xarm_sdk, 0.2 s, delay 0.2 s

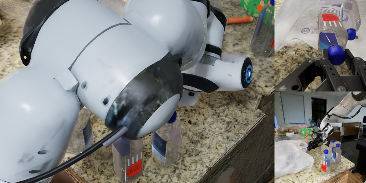R 579 161 86, -2 87 -49, 100 2 0, 31. Camera -20 -320 845, 52 42 -75, 63 -77 0
arm.set_servo_cartesian([579.0, 161.1, 86.4, -179.7, -60.6, 90.9])
arm.set_gripper_position(311)

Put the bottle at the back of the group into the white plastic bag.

arm.set_servo_cartesian([580.4, 225.2, 72.3, -180.2, -68.3, 91.8])
arm.set_gripper_position(1)
